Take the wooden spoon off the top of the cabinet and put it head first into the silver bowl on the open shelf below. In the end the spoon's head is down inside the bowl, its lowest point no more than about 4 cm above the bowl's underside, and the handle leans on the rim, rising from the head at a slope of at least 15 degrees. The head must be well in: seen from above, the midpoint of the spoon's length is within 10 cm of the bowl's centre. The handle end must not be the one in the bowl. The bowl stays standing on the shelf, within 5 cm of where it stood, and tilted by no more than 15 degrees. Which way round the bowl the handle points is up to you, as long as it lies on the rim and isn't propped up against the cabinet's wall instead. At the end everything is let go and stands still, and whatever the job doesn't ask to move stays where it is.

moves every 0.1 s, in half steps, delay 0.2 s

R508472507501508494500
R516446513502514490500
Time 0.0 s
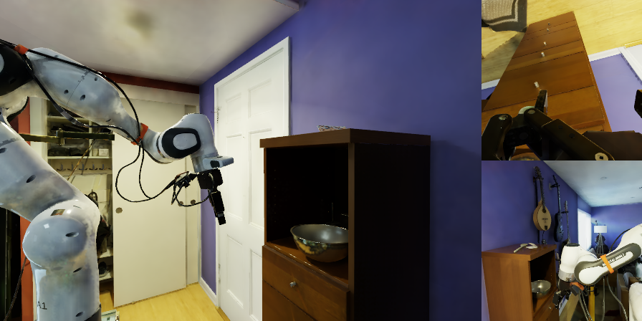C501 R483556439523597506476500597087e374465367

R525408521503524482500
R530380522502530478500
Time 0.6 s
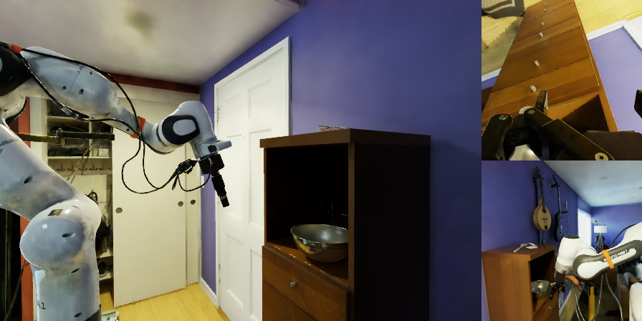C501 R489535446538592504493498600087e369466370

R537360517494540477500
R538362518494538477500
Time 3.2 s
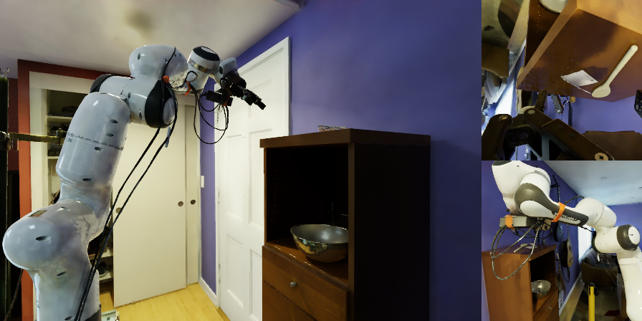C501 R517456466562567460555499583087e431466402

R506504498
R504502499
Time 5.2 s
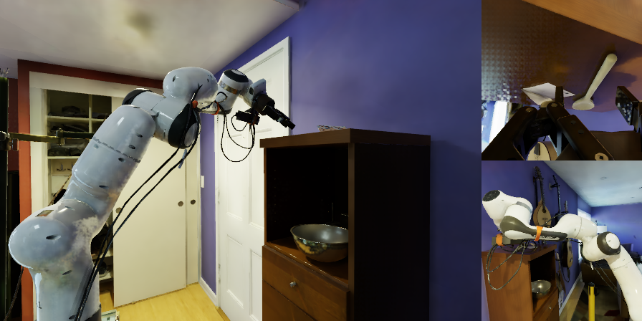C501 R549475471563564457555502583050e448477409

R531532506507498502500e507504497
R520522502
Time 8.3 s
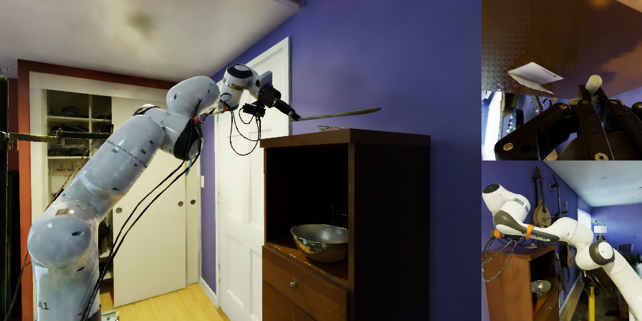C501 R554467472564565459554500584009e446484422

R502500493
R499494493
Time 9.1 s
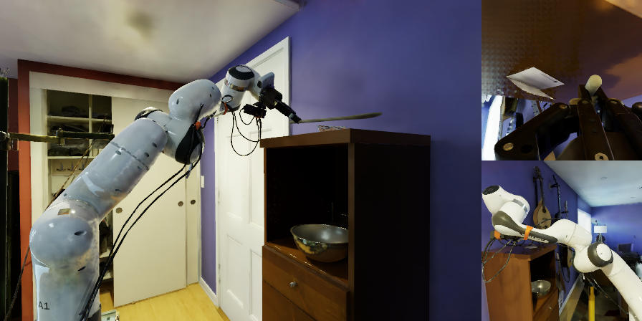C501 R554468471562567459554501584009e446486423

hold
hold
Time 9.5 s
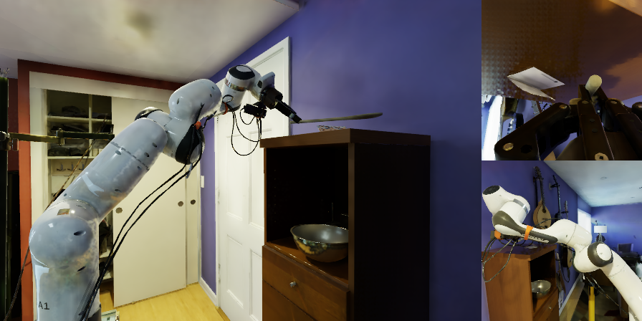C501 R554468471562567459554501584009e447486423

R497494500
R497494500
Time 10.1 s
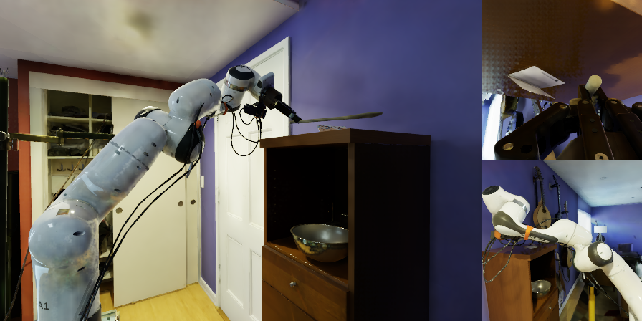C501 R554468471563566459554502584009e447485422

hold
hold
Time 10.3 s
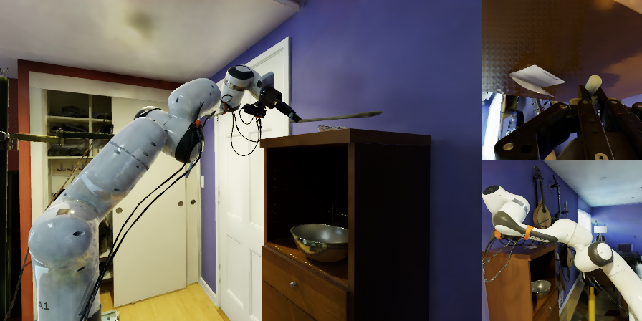C501 R554467471563566459554501584009e447485422

hold
hold
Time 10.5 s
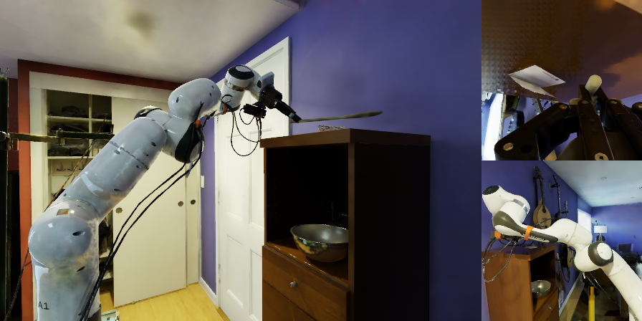C501 R554468471563566458554501584009e447485422

R488498492503496500491
R479500486
R458494470501492502491
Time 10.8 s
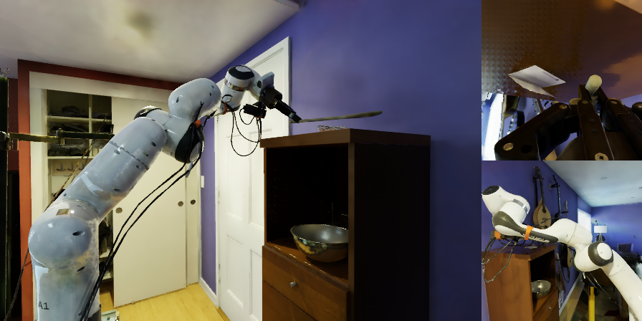C501 R554468471563566459554501584009e447484420

R437488453498490501491
R421486443497488500491
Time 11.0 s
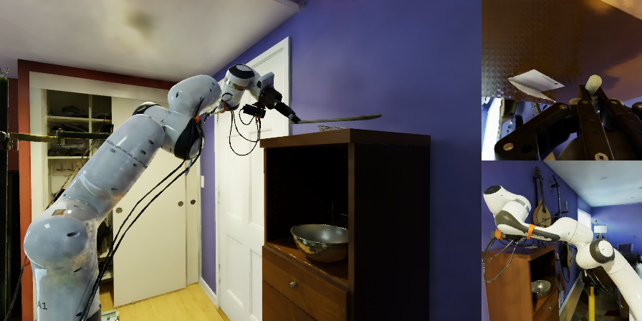C501 R552468470562568462553499585009e447480414

R413488436496488498491
R411492430492488496491
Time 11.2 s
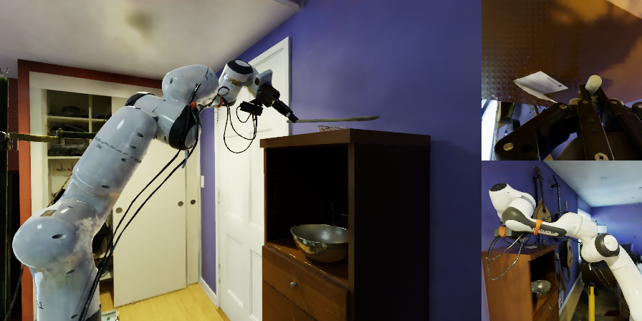C501 R548467468562571466549498587009e444473405

R414496428491488495491
R416496424489490496491
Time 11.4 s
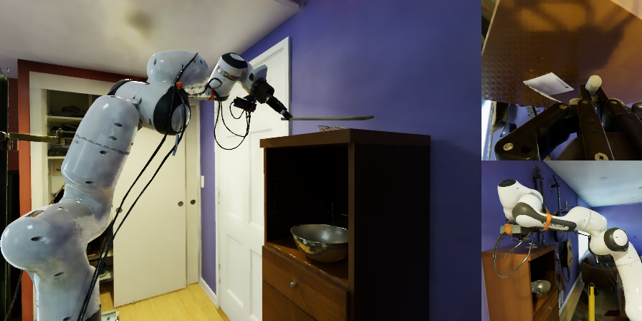C501 R541466464563572471545497589009e436466396

R417490418487490493491
R416472414486492488491e270498536
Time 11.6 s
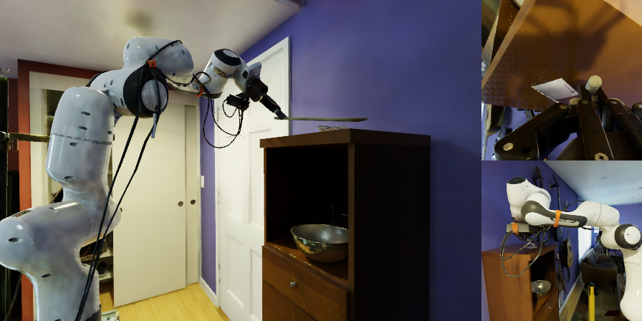C501 R535468462562575475541497591009e423462393

R403456417489490486491e296512520
R398454428491486489491
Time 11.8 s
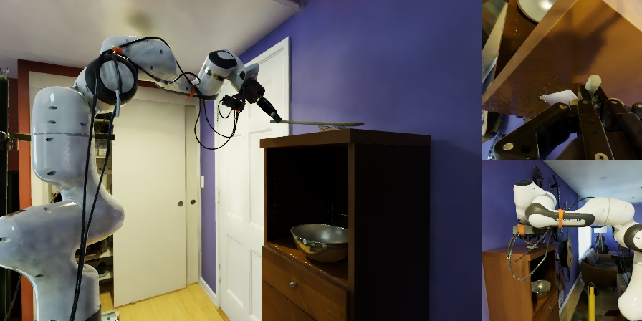C501 R531470456562574474539499592009e408460395

R402460435497482493491
R408466440499480496491
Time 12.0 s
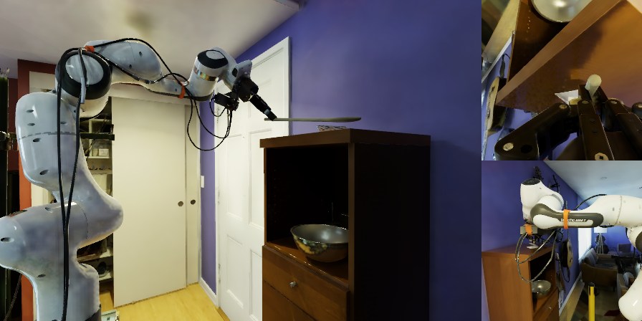C501 R524468450563573473539500592009e396460396

R413470446500476497491
R414474451499474498491
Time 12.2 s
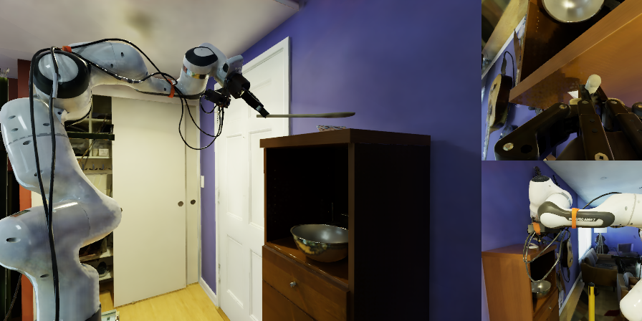C501 R518466445564573475537500593009e386462395

R414474456499474498491
R413474459499474498491
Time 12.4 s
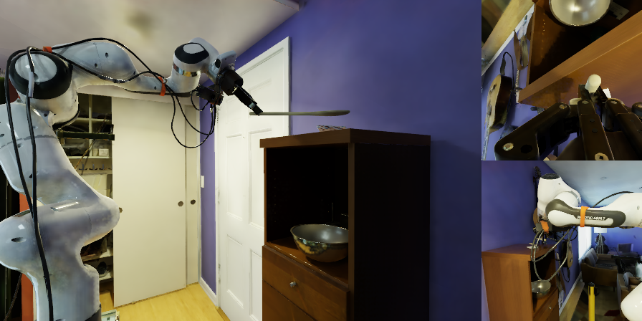C501 R512465440564573477534500594009e378464393

R412474460500474497491
R412476460500472500491
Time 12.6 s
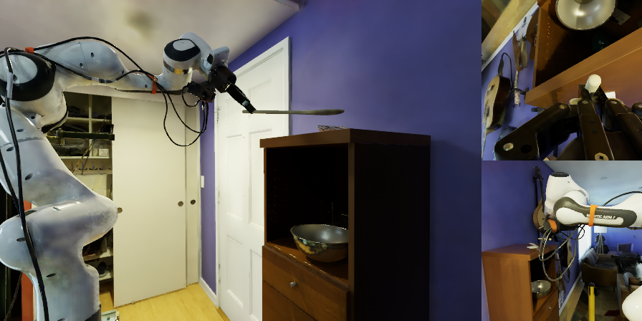C501 R506465436564574479531500595009e372466390

R412476460500472500491
R413476459500472500491
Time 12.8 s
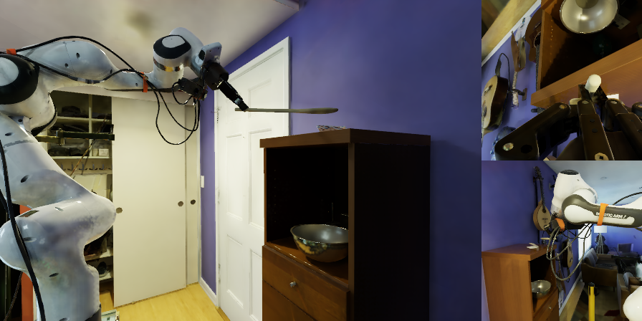C501 R500464432565574482527500596009e366468387

R411478459498472501491
R408480458497474502491
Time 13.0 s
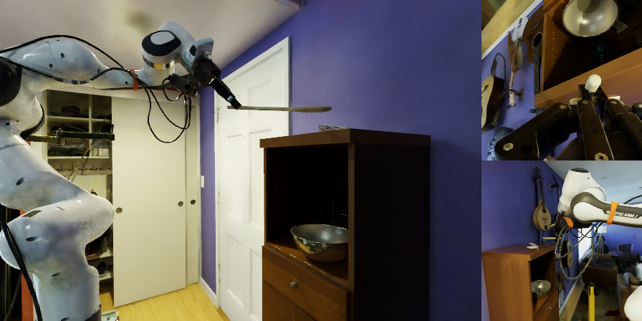C501 R495463428566574485523499597009e361471383

R408480458498474504491
R408478458498474504491
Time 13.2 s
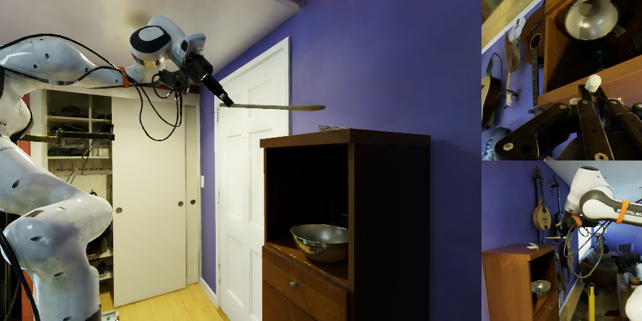C501 R489462424566575488519499598009e356474379

R409480457498472504491
R411484456498470504491
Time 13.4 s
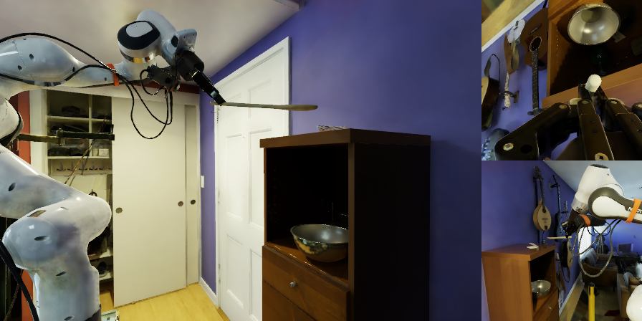C501 R483462420565575490516499599009e352477376

R414494453499468506491
R418504453499466506491
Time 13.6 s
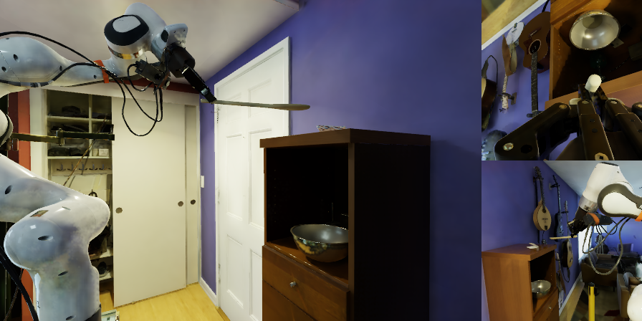C501 R477462416564576493512499599009e349480372

R437524453499464508491
R453542458498462510491
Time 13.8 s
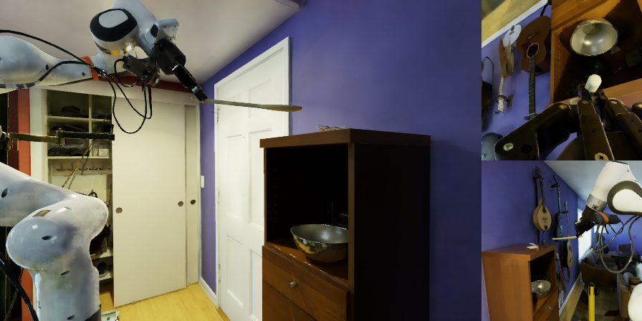C501 R471463411563577497507499600009e346484368

R483560473497464512491
R506568485497466512491
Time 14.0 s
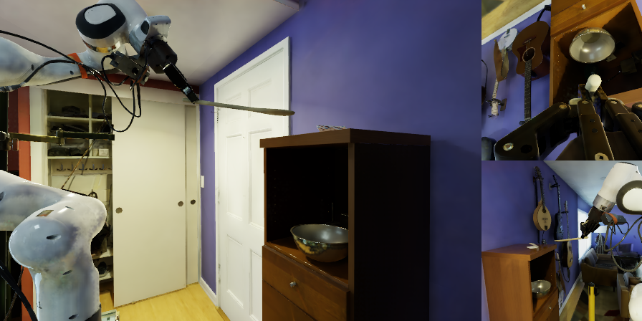C501 R467466407561579501500499600009e344487363

R528570500498470510491
R544564511498474507491
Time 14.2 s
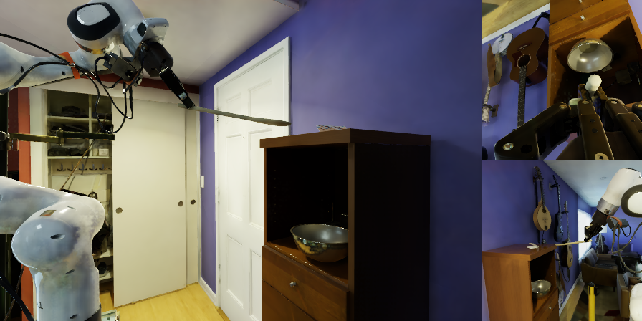C501 R467472404558582504495499600009e343490359

R553558519498476504491
R559552522498478504491
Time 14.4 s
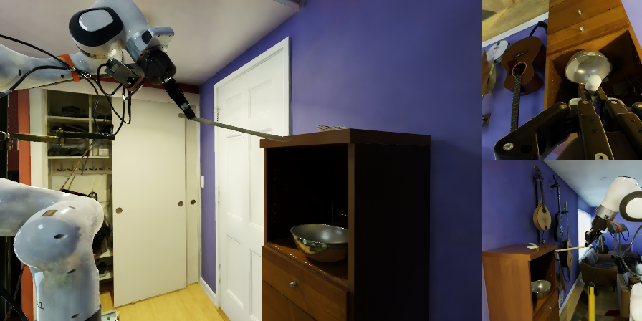C501 R469479403554584506491499600009e343490357

R562548527498478504491
R567546529498478504491
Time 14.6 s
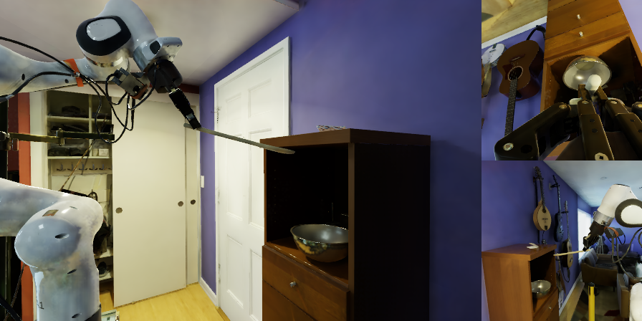C501 R473486403553585507488500599009e344490356

R571546531498478504491
R573546531498478504491
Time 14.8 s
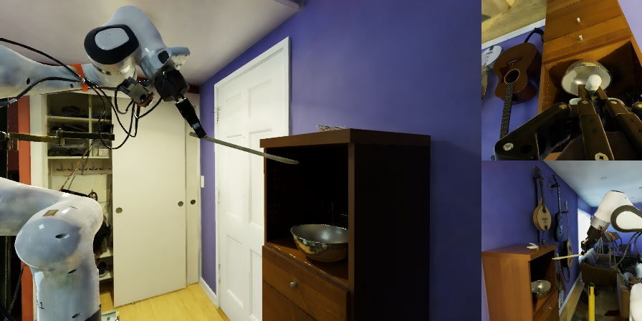C501 R478493404550586508485500599009e345488356

R573546531498478504491
R573546531498478504491
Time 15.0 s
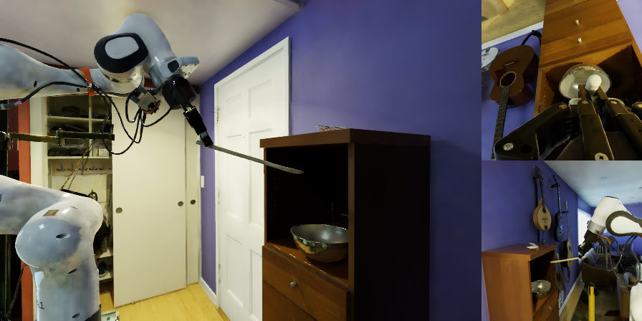C501 R481497405549587508484500599009e347486356

R573546531498478504491
R575546530497480505491
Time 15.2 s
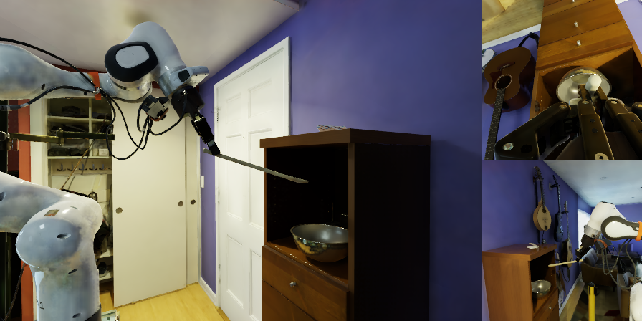C501 R486502406547588510481499598009e349484356

R576546531497480505491
R578546530497480505491
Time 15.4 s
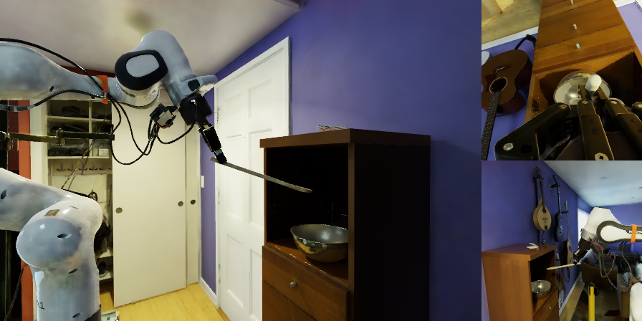C501 R491509407544589511478499598009e353480356

R579546532497478505491
R581546530497478505491
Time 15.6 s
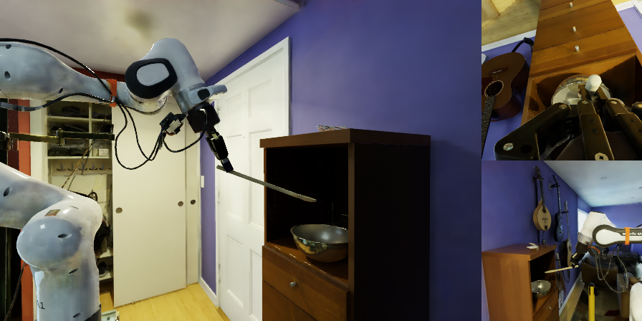C501 R494513407543590511477499597009e356477357

R580548533495480504491
R579548534497480502491
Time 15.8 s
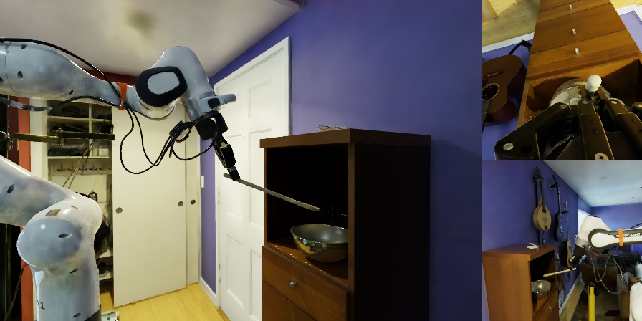C501 R498519408540591512475499597009e360474358

R578552537496482501491
R577554538497482500491
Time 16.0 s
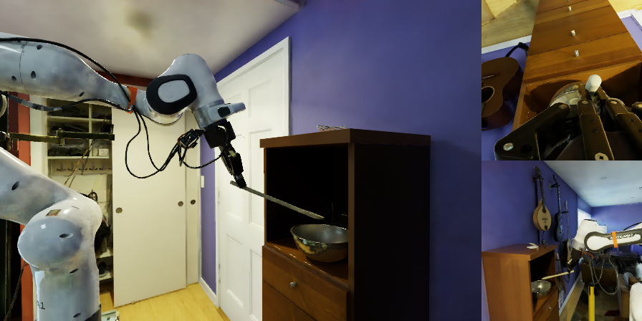C501 R502524409538592512473498596009e365471359

R575556540497484500491
R571552541496486498491
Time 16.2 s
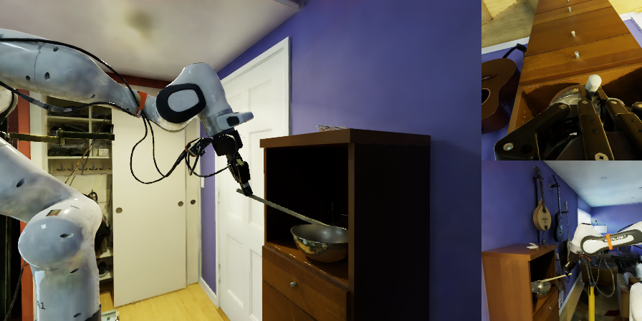C501 R506530410537592512471499596009e370468360

R558534538498486497491
R552524536498488497491
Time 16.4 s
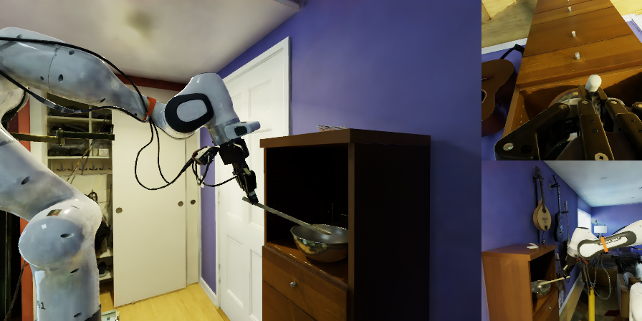C501 R511537411536593512470499596009e376464363

R546516535499488496491
R543512535499488496491
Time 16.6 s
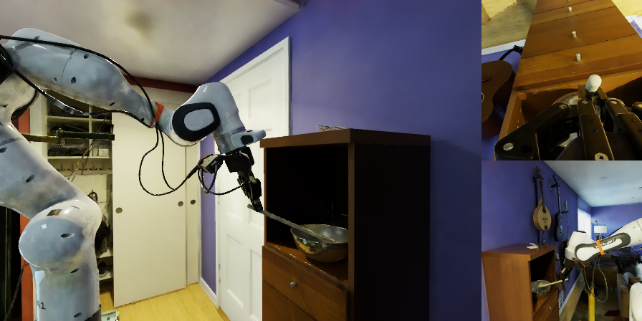C501 R513540412535593512470499595009e378463364

R540510534499488496491
R538506531499488496491
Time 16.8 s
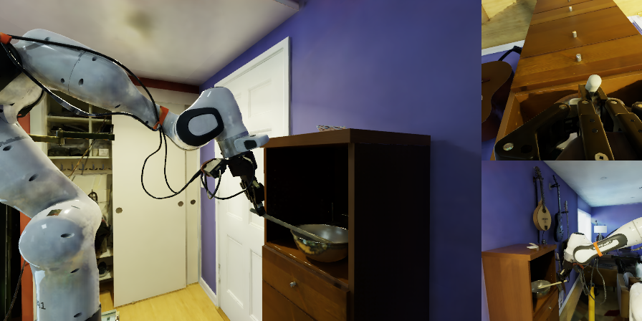C501 R514542413535593512470499595009e381462365

R532498531501488494491
R531494529501488494491
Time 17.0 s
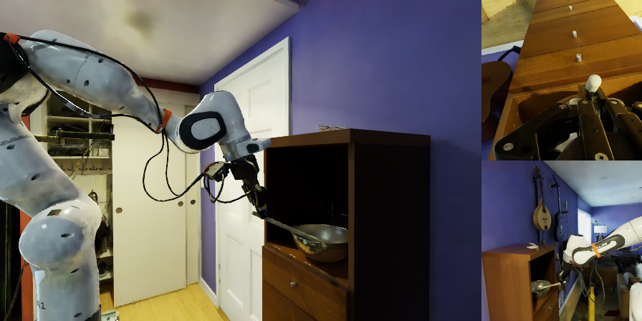C501 R516544414535593512470499595009e383462366

R528494529501488494491
R528496529499488496491
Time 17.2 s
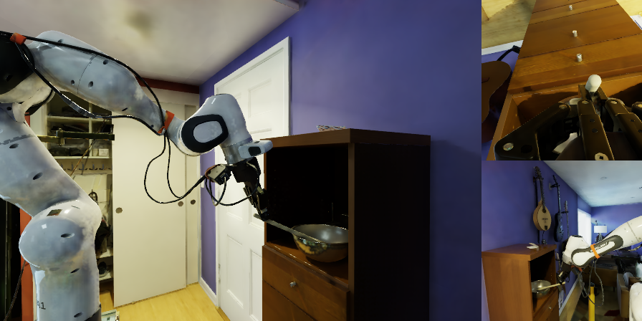C501 R517545414535593512470499595009e384461366

R527496530499488496491
R525498528499488496491
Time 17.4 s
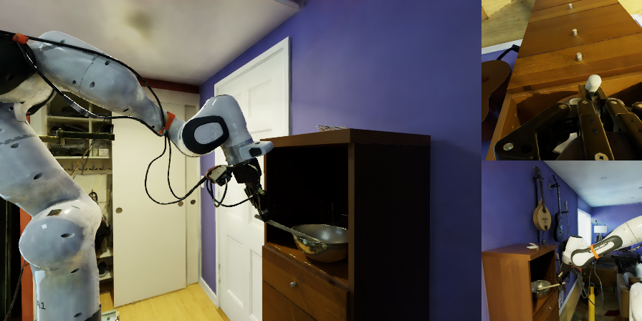C501 R517546414536593512470499595009e385461366

R525498528499488496491
R524496527499488496491
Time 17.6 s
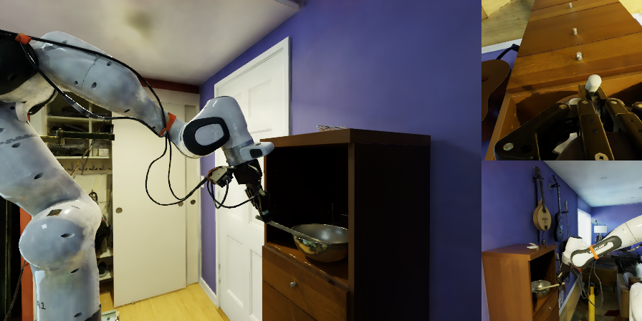C501 R518547414536593512470499595009e386461367

R521492527499488496491
R520490525499488498491
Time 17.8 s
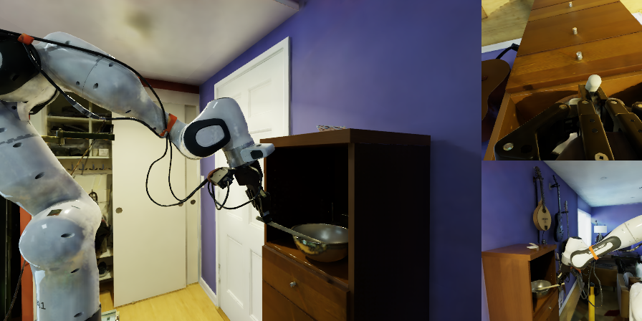C501 R518547415536592512470499595009e386460367

R520488525499488498491
R518488526499488498491
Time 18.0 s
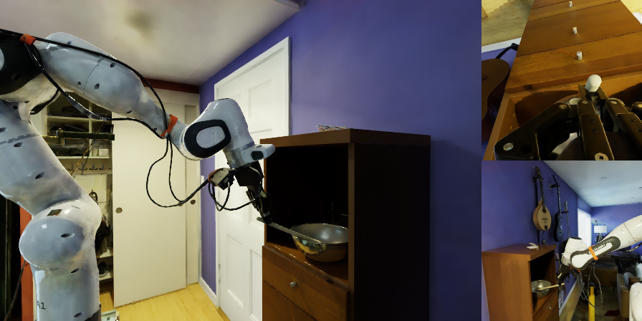C501 R518548415536592512470499595009e387460367

R518488526499488498491
R519488523500490497491
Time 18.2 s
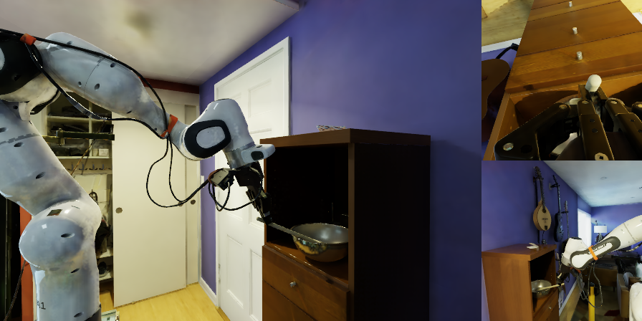C501 R518548415536592512469499595009e387460367

R517488515500494497491
R513490507
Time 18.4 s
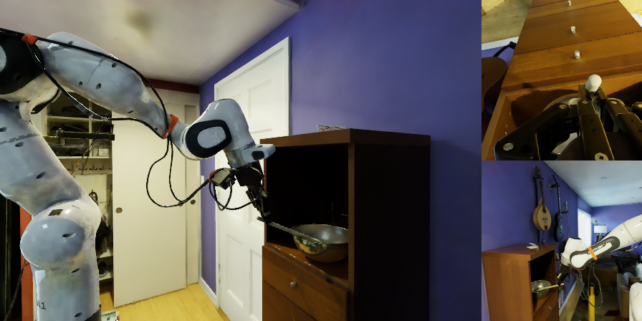C501 R519547417536592513466500594009e388460367

R508492504
R503494500
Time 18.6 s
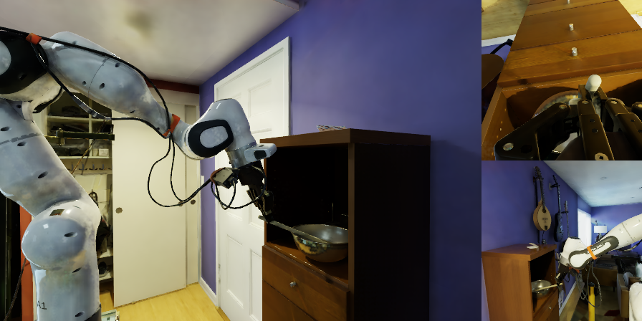C501 R520547418536592514465500594009e389460367

hold
hold
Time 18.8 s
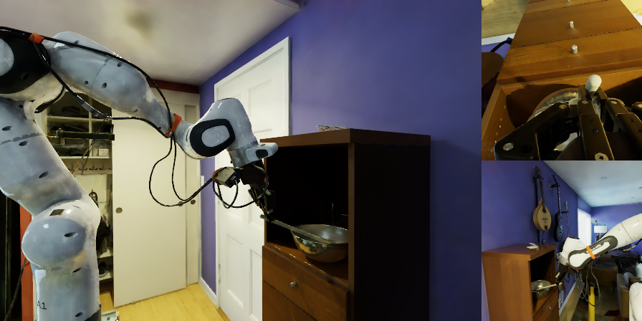C501 R521546418537592514465500594009e390460367

hold
hold
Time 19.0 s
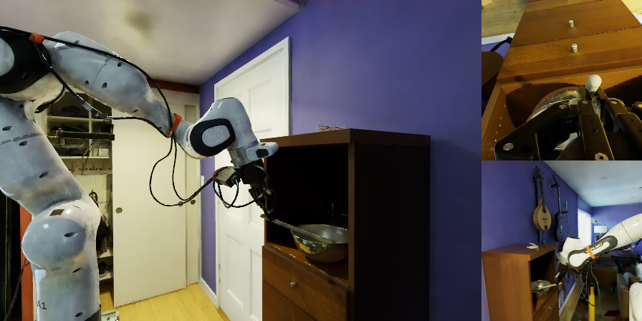C501 R521546418537592514465500594009e390460367

R496500498
R496500498
R496500498
R496500498
R496500498
R496500498
R496500498500500500530
R496500498500500500530
R496500498500500500529
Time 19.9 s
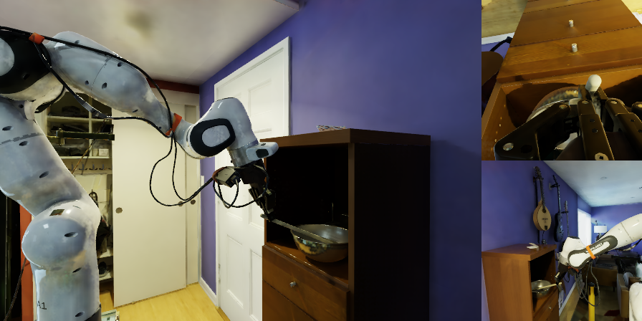C501 R521546418537592514465500594010e390460367

R496500498500500500520
R499502498498500501510
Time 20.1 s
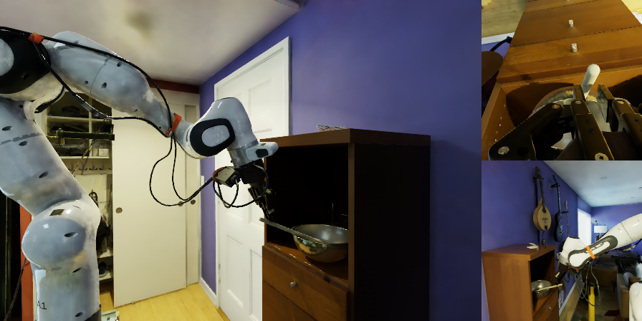C501 R521546418537592514465500594029e389460367

hold
hold
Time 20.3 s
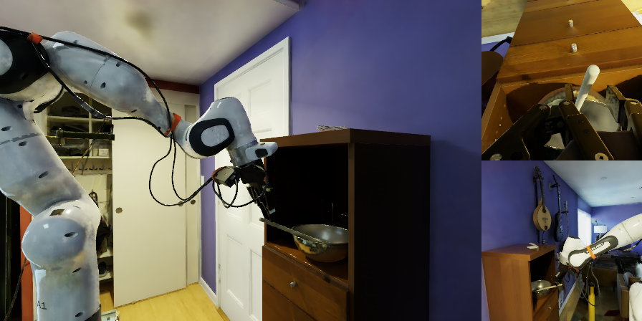C501 R521546418537592514465500594039e389460367

hold
hold
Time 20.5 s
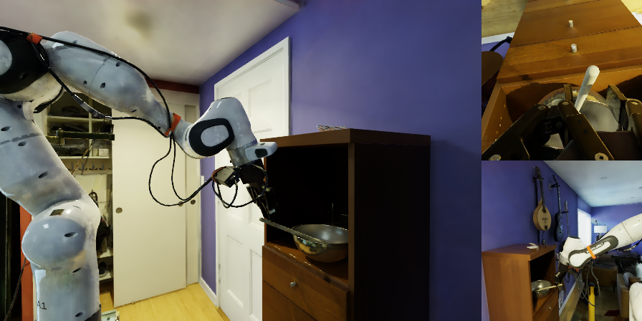C501 R521546418537592514465500594039e389460367

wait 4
R495488497498500501521
R488474494498500501521
R474442490500500500540
